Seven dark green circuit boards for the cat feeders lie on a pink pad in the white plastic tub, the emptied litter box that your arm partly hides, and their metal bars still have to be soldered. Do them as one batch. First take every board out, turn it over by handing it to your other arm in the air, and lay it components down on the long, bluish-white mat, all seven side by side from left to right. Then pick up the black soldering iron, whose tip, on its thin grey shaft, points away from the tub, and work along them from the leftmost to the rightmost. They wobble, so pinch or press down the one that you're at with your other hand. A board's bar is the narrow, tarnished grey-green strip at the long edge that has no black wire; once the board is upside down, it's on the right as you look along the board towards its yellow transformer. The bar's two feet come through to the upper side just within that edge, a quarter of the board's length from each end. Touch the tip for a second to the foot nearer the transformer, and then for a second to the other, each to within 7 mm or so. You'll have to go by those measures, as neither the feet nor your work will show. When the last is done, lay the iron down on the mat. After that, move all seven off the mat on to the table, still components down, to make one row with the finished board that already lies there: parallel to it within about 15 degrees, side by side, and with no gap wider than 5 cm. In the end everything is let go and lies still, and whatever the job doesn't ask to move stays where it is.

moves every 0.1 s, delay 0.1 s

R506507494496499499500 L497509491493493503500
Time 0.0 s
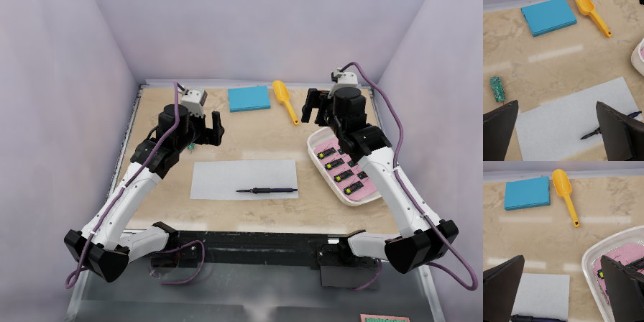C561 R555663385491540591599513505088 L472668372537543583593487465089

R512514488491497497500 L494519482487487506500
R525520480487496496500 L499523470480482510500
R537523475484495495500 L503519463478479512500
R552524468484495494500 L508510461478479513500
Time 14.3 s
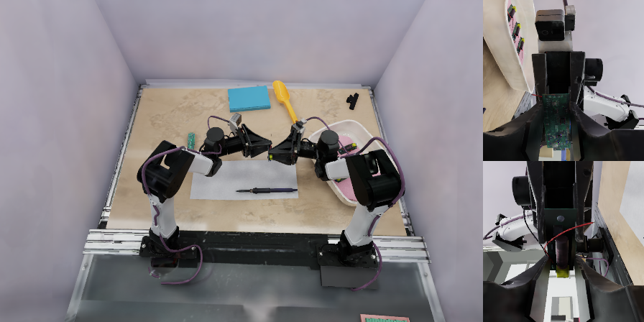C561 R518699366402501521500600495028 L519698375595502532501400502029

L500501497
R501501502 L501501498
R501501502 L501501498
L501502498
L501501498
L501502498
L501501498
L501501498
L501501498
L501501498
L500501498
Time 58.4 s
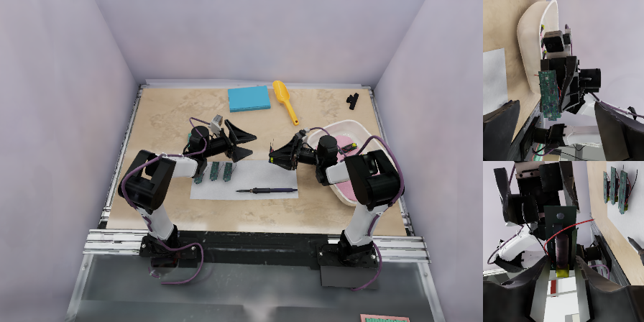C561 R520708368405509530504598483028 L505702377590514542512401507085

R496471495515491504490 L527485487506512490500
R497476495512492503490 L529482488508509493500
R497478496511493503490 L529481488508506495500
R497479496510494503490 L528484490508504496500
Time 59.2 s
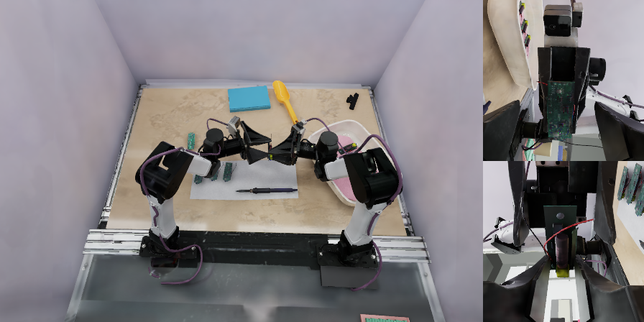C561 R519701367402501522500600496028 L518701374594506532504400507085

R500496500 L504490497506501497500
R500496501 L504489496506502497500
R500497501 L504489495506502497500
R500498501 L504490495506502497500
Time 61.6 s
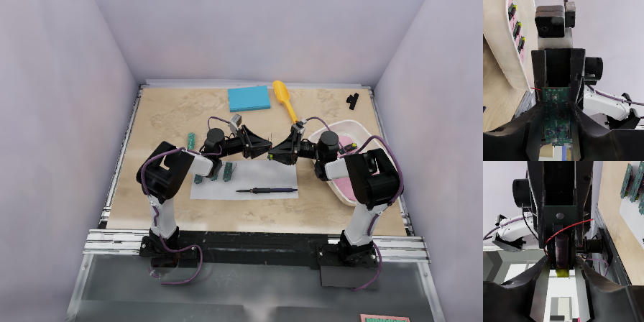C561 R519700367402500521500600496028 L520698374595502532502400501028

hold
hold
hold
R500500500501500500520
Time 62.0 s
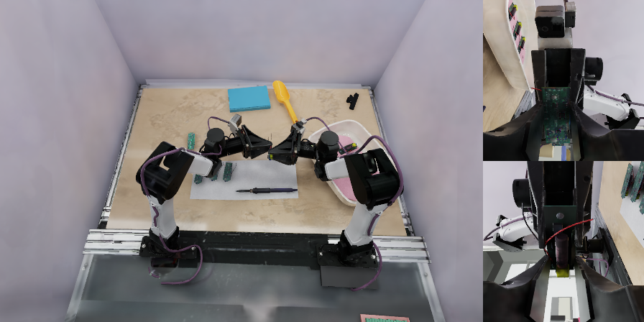C561 R519700367402500521499600496028 L520698374595503532502400502028

R500500500501501500520
R500500500501500500518
hold
L499502501
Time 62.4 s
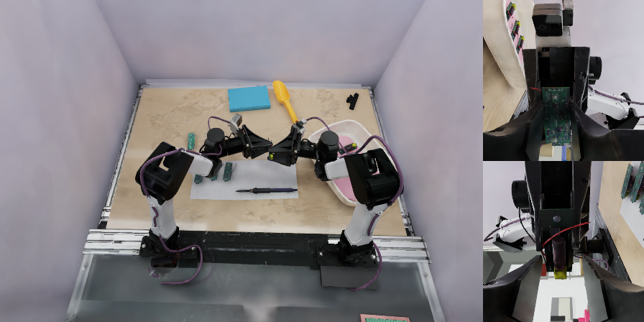C561 R519700367402500521499600496047 L520698374595502532502400501028

L499502501
L499502501
L499502501
L499502501
R505502500 L496505501500500501490
R511504500499501499500 L492507501
R526509503496510496500 L484517502498497507490
R539515505492518492500 L478526502497494513490
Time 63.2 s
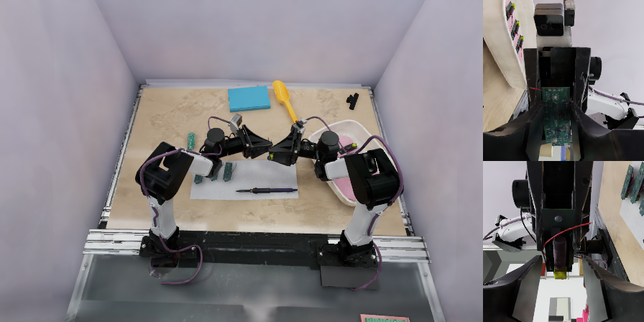C561 R519699367402500522499600498047 L520698374595502532502400502028

R560522502486531486500 L471537501495490522490
R572527501482540480500 L469541500496487528490
R580531497479544474500 L469542499497488533490
R582536495476545470500 L468547498496488537490
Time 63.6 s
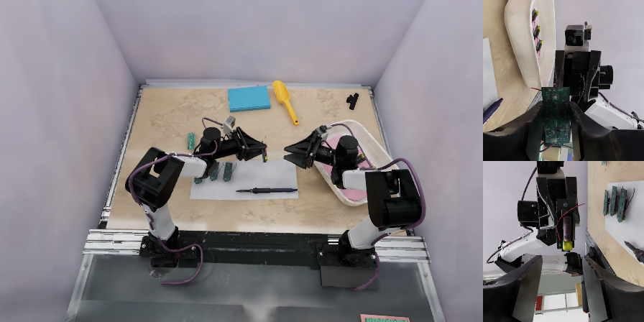C561 R536699368414511549509599493047 L514702373591517538516401505028

R584540492472543467500 L467551497496490541490
R584545487468542466500 L466551496496492543490
R586541486465539464500 L467544497498496544490
R587532485466537462500 L468537496499499545490
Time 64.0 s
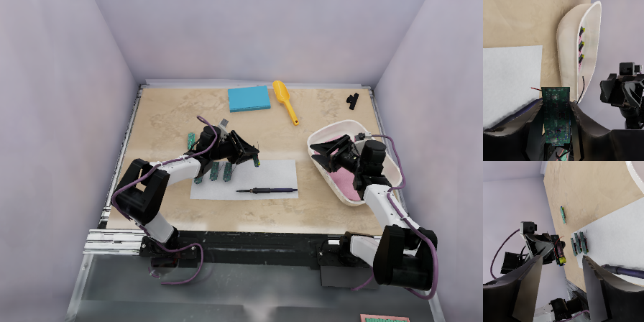C561 R564700369456543579532590469047 L506711374574549547550414511028

R588527483463533460500 L470535494499503546490
R588525479461530460500 L469535492498505547490
R586522479457526461500 L468535492497508548490
R585521479455523462500 L468539492496509549490
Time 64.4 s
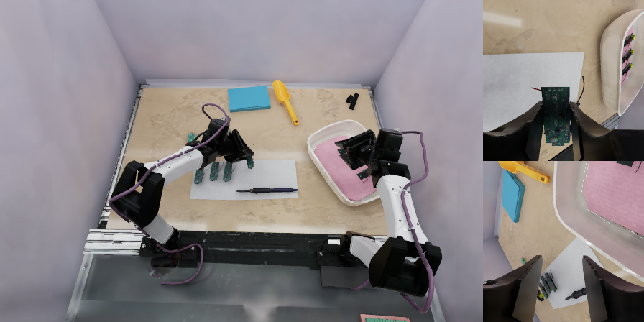C561 R587699370501570572547563438047 L502715374553571547578437507028

R583520484458519467500 L470543491494512550490
R582519489463515472500 L471543491493513550490
R571534493471512479500 L476539493494514545490
R559548497478510484500 L479535495494514540490
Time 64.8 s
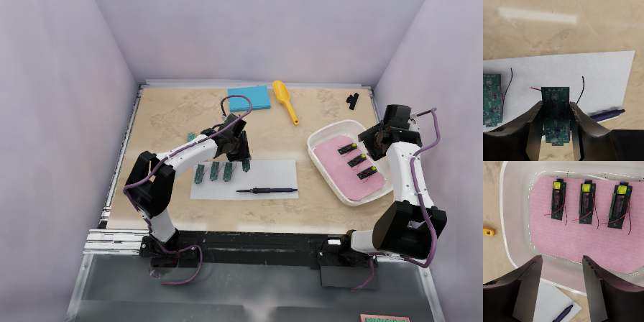C561 R610701373533583546548527417047 L500723374526587541596472498028

R535560494485506491500 L484534497496512532490
R519563496492504496500 L488533499496510525490
R510558492494503499500 L490534498497507517490
R507551492495503500500 L492533498498504511490
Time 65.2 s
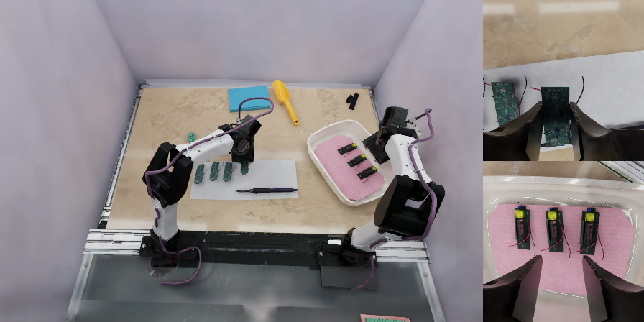C561 R616718372538586535548514413047 L500731375511592537599493489028

R506538492495503500500 L490528496498502508490
R505531489495503500500 L490525495498502507490
R504523489495503500500 L489523493497502507490
R504518489495503500500 L489521493497502508490
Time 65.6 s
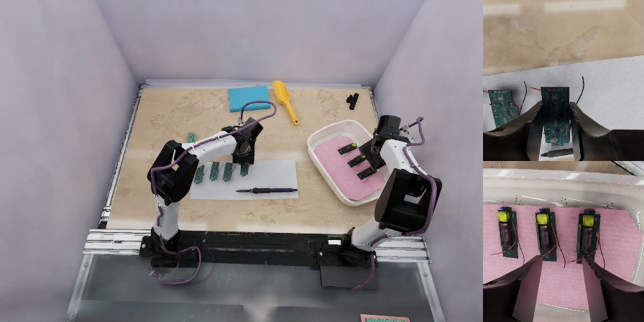C561 R616725372538586534548513413047 L500734375510592537599494489028

R505515489495503500500 L489519493497502507490
R504515489494503500500 L489518493497502507490
R504515488494503500500 L490518493497502507490
R504515487494503500500 L489518493497502507490
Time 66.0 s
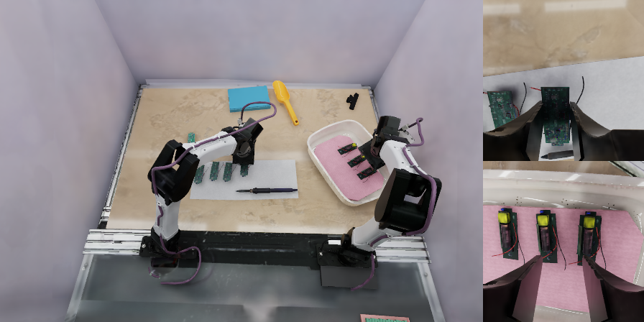C561 R617725372539586534548514413047 L499735375509592537599495489028

R503514488494503500500 L490516493497502507490
R503509491496503500500 L493510494498501505490
R502504495 L497503497
R500501497 L499499498
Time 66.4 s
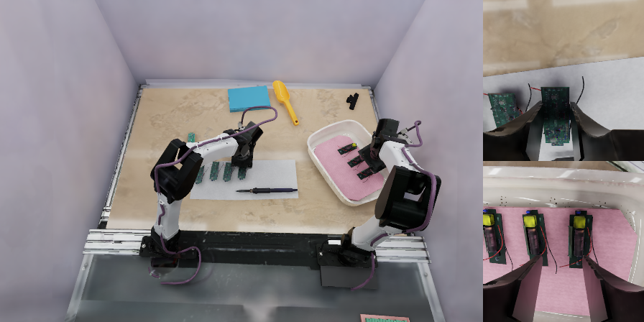C561 R618729370539587530546509412047 L497739374505594535599500487028

R499500498 L499499499
R499500498 L498499499
R499500499 L499499499
R498500499 L499499499
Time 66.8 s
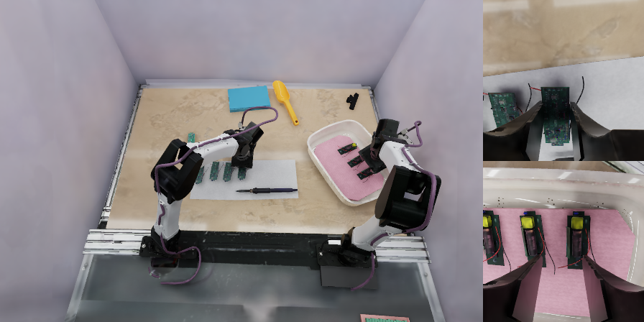C561 R618729369540587529546509412047 L497739373504594535599500487028

hold
hold
hold
hold
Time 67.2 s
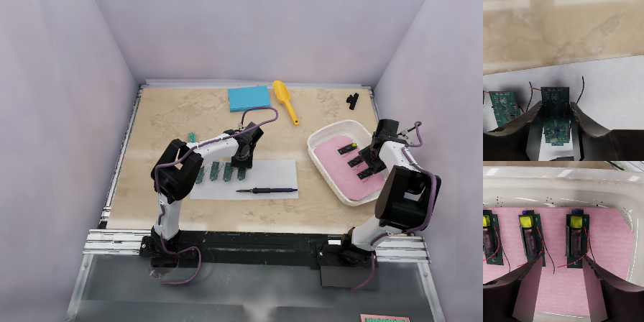C561 R618729369540587529545509411047 L497739373504594534599501487028

hold
R500506497498499501500
R500513493496499502500
R499521490493499503500
R499528489491499503500
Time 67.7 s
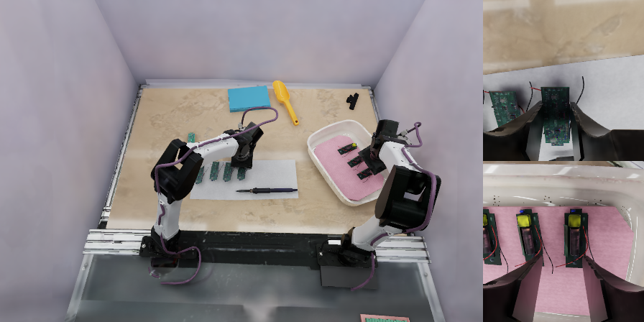C561 R618730368539588527545508411047 L497739373504594534599501487028

R499526491492498503500
R499522493493498503500
R500515497496498502500
R501511499497498501500
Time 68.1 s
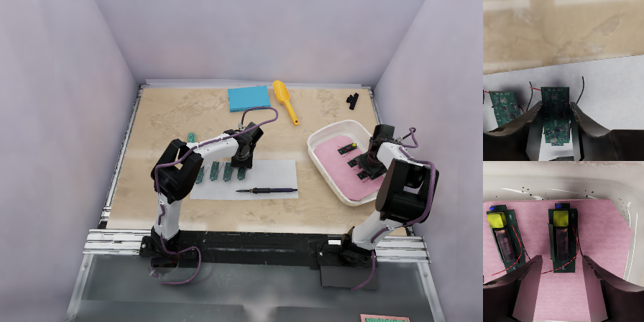C561 R617738364537591519544501410047 L497739373504594534599501487028

R500509500498498501500
R500508500
R500507501498498501500
R500508500498498501500
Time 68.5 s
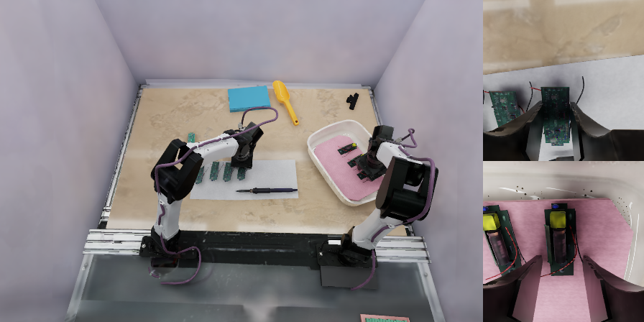C561 R617739364536592518544500410047 L497739373504594534599501487028

R500508500
R500508500498498501500
R500508500498498501500
R500508500498498501500
R500508500
R500508501
R500508500
R500508500
R500505500498498501463 L500501500499500500490
R500503500498498501463 L499504500
R500503499498498501472 L499506500498500501490
R500503499498498501482 L499507499
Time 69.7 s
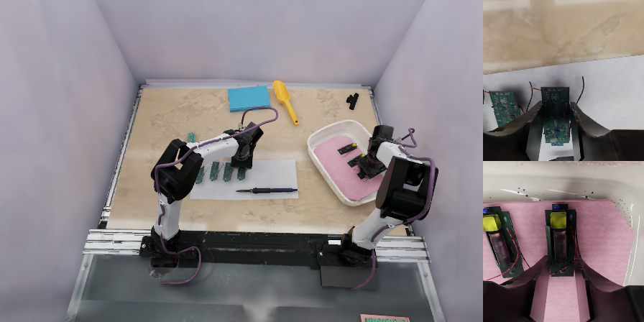C561 R617739365536591518544500410028 L497739373504594534599501487028

R499503499498498501482 L500507499
R499503499498498501482 L500507499
R498500495496498502490 L500507499498500501518
R497496491494498503490 L500507499498500501518
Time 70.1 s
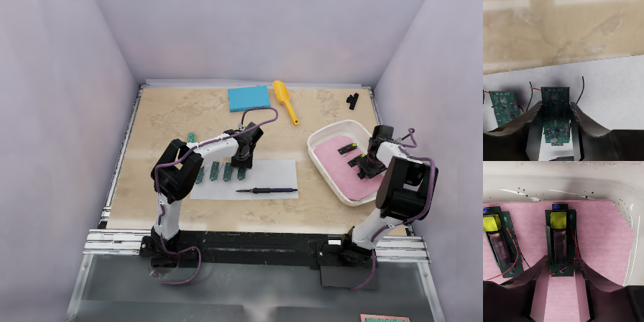C561 R617739365536591518544500410028 L497739373504594534599501487029

R496483488493498503490 L500507499498500501516
R495470485492498503490 L500507499
R494448490495498504490 L501500500499500500500
R495430497499498503490 L502491501501500498500
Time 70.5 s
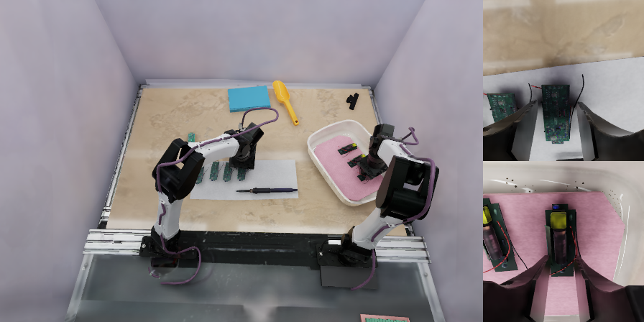C561 R616737361534593511544494411028 L497741373503594533599502487045

R490411509512498505490 L504480503504500496500
R483403516522498508490 L505472504506500494500
R458417518534497514490 L506463503505500494500
R436432520542495519490 L506456502504499493500
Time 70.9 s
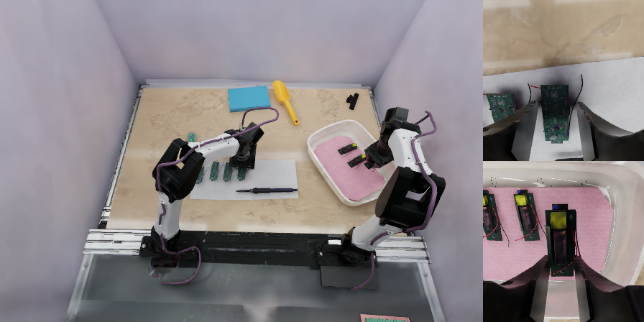C561 R614711366531592525545509411028 L497739373504594534599500487045

R416455516544492525490 L514451504505496482500
R405467518545489528490 L520450506505492472500
R403471520544486531490 L522447505505488457540
R404468522544484533490 L521446506506485446540
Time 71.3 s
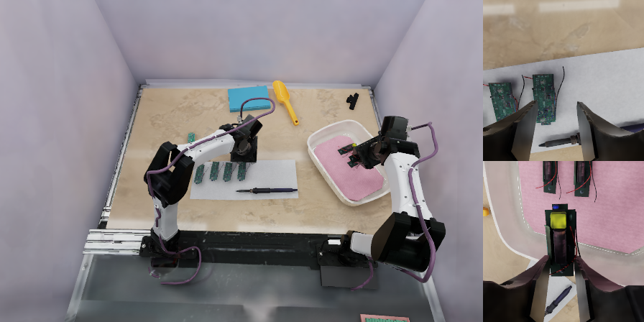C561 R590705365509582556545547424028 L501726375520590539598482492056

R405461522543481534490 L517448503504487441530
R404455521543478535490 L520445503505490438500
R402450518542474535490 L523441502506496438500
R402447513541471536490 L522439500506500439500
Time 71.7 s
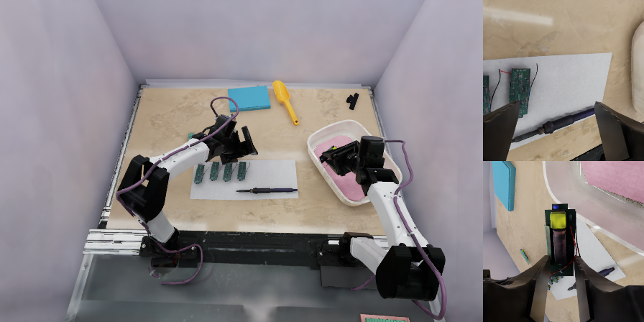C561 R567705366481564575539575446028 L500717375549574545581442506085

R404446506539467536490 L520437497507506442500
R407445500537463536490 L518435494508510444500
R417452495532461533490 L517438491509513449500
R424456489530458531490 L515443488509516453500
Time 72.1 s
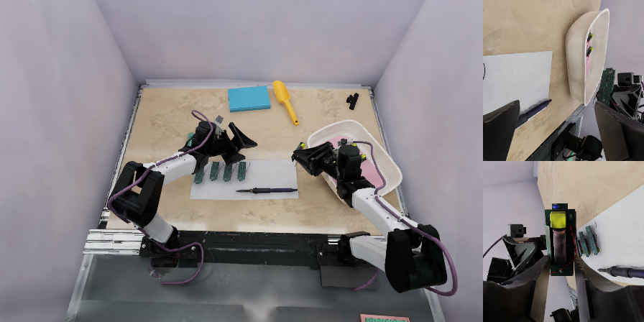C561 R539704368442534574522594475028 L503705376580537547538408508085

R435463487526459528490 L518458488508517462500
R446469485522461524490 L518468487506516470500
R461471489518469518490 L519480488505514479500
R473467495517477514490 L518488489505511485500
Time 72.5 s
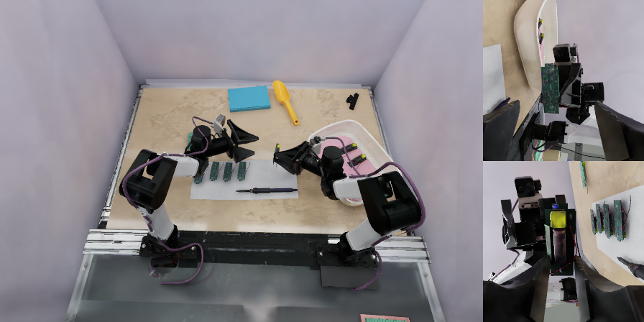C561 R523710368418517555508598482028 L507701376592512538510401506085

R483462496517485511490 L522489490505508490500
R488467494514489508490 L528485490506506493500
R491473492511492505490 L529480492507504494500
R492475493510493504490 L527481495508502495500
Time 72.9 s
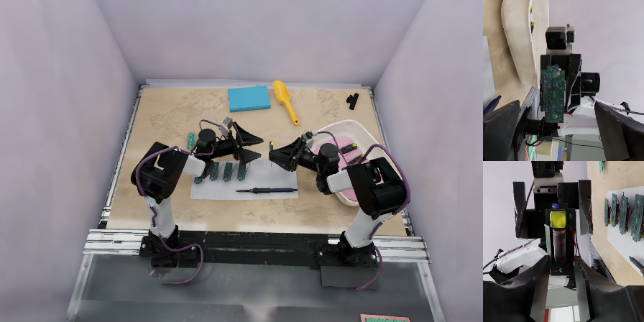C561 R521706369413508549503599489028 L514702374595507531505400507085

R493477494510494504490 L520487499506500496500
R493477494510494504490 L514491500504499497500
R494479495509495503490 L508491500504499497500
R496485497507496502490 L505490500504499497500
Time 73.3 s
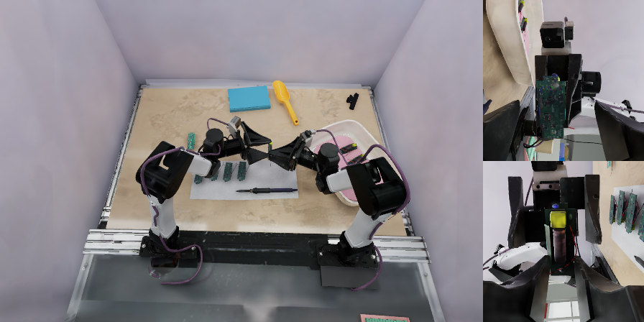C561 R520703368412504547501600493028 L519701373595506530504400505085

R499491498504498501490 L504490500504499497500
R500495499 L504490499504499497500
R501497500 L504491499504500497500
R501498500 L504491498504500497500
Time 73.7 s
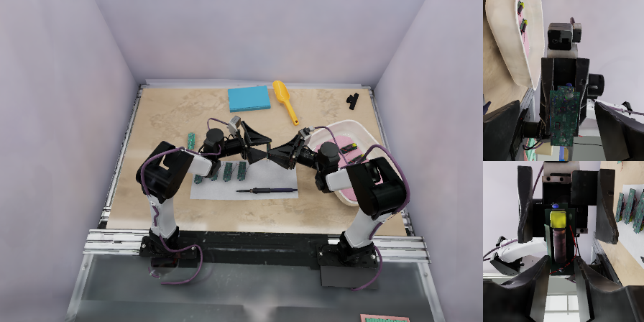C561 R519700367410501544500600498028 L519701374595505531504400505085

L503491498504500498500
L502493499503500498500
R501502501 L500495500
R501503501 L500496500
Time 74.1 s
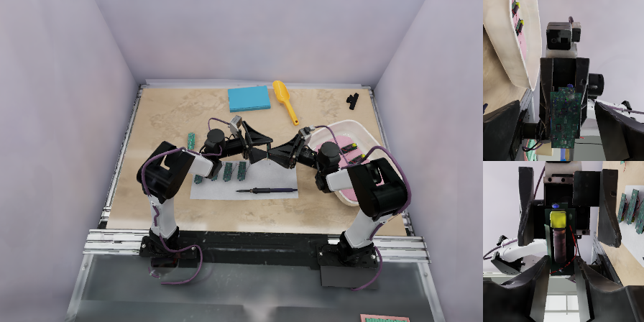C561 R519699367410500544499600499028 L520699373595503531502400503085

R501504501 L500497500
R501503501
R501503501
R501503500
R500503500
R500503500
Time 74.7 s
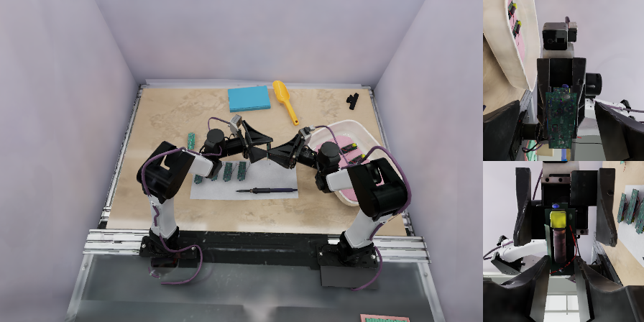C561 R519699367410500544500600499028 L520699373595502531501400501085

R500503500
R500502500
hold
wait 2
L498499500500500500460
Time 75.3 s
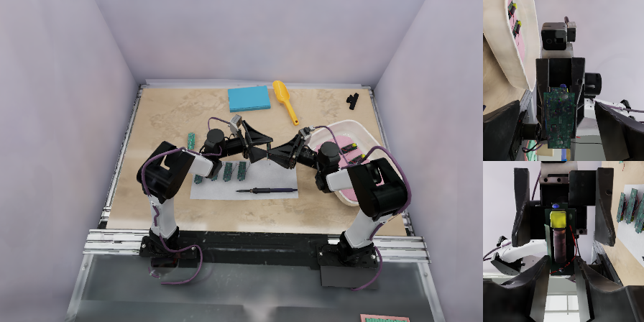C561 R519699367410501544500600498028 L520699373595502531501400501085

L497498500500500500460
L497498500500500500460
L496497500500500500463
L497497500500500500467
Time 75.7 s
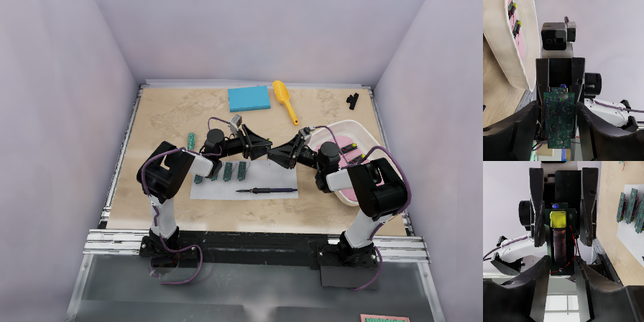C561 R519700367410501544500600497028 L520698373595502531501400501030

L497498500500500501481
L497498501500499500483
L497499501500499500483
L497499501500499500483
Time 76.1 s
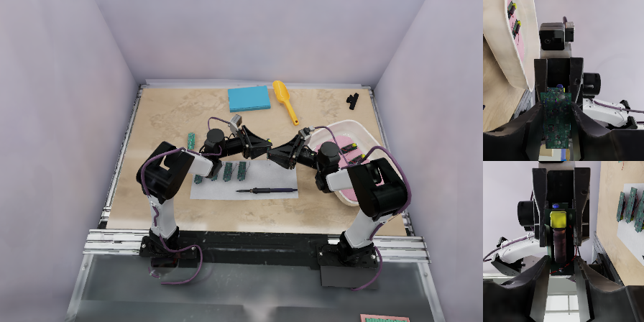C561 R519700367410501544500600497028 L520698373595502531501400502029

L497499500
L498499499
L499499499
hold
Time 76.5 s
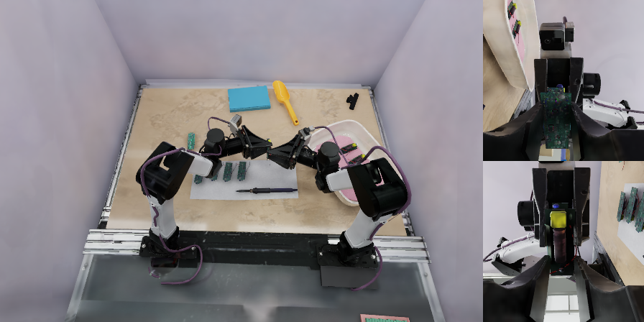C561 R519700367410501544499600497028 L520698373595502531502400502029

hold
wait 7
R501501501500501500520
R501501500500500500520
R500501500500500500518
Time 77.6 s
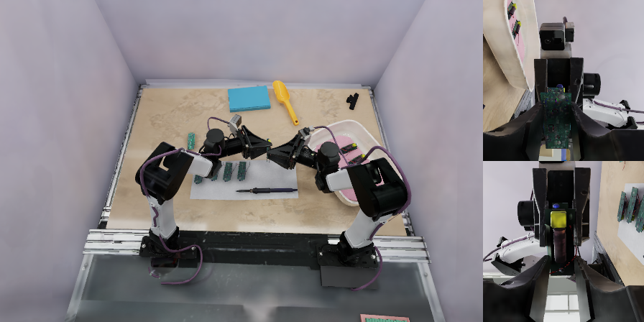C561 R519700367410501544500600498045 L520698373595502532501400502029

hold
L500502500
L500503500
L500502500
L500502500
hold
R505504500498500499500 L497505500500500502490
R511507500496500498500 L493507501
R526517501489508493500 L487519502497497508490
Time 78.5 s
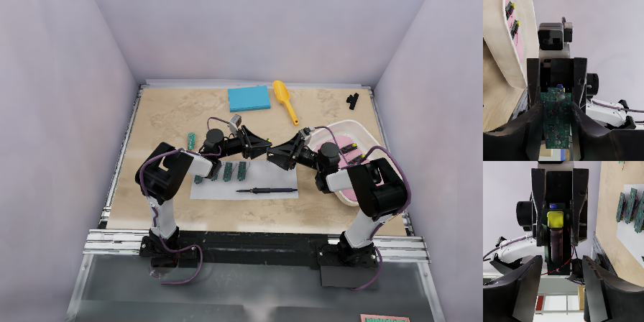C561 R519700367410501544500600498047 L519698373595502532501400502029

R541527502483515487500 L482528504496494514490
R560531497477525478500 L480538502494491524490
R572529496475531471500 L481544500493489531490
R581525496474533465500 L482547498494489538490
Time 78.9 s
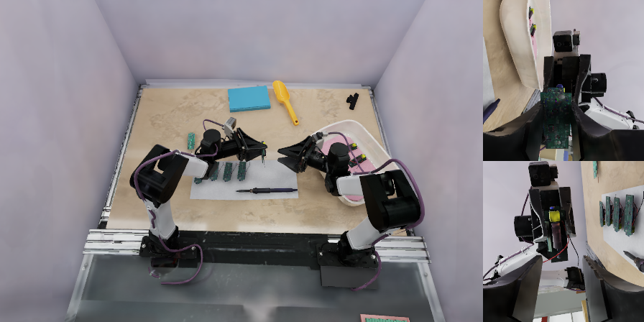C561 R531703368419515557509599486047 L515703374592513537512401506029

R586530495469533461500 L482551496493490542490
R590531497464531458500 L483553494494493546490
R596523496462529455500 L486547493495497548490
R598515492459525454500 L486540493497501550490
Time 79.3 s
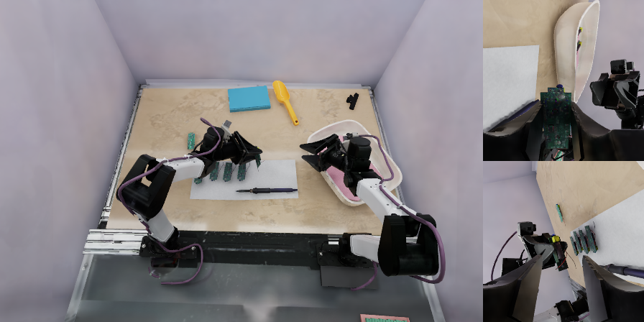C561 R557704373454550574531586460047 L511714374575548545548413513028

R597513485455521455500 L483536493498504551490
R592516482450515459500 L480535491498507553490
R585520477446510463500 L478539490496510555490
R581518484451505470500 L478543489495513557490
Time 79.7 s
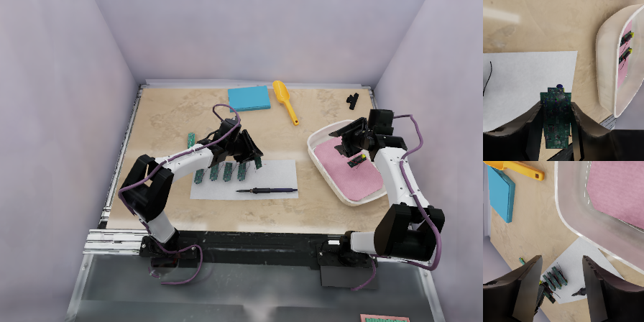C561 R584701380495582556546552428047 L511717374552573544579439508028

R579511492458502475500 L478542489494515557490
R568525497469501482500 L481538490495516551490
R557539502477501487500 L485533493496516545490
R533552494485500493500 L488532494497513536490
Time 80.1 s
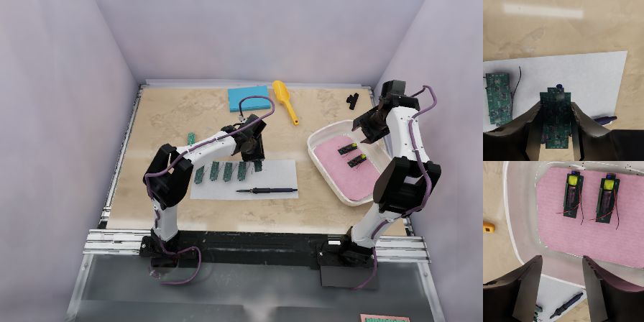C561 R605706386514594533550522416047 L512725374526588539596473498028

R516552494491500496500 L492530497497511528490
R506543492496499498500 L494529496498507518490
R503537492497500498500 L495528497498505511490
R502527492497500499500 L494523495498503508490
